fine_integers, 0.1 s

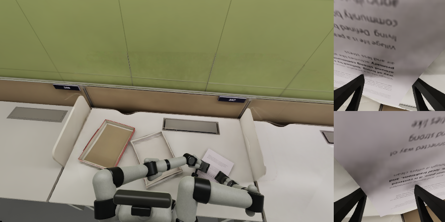R 297 -456 25, 48 -4 -88, 51 83 24, 67. L 373 -326 26, 26 -41 -87, 49 83 -25, 67. Camera -113 -68 1244, 63 3 -78, 8 -100 2
29672,-45555,2544,7879,25251,1463,6741,37300,-32560,2635,6477,26588,-4955,6741

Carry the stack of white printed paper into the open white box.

31992,-42079,5073,7520,25028,2441,6666,36516,-34306,6085,6707,26446,-5789,6666
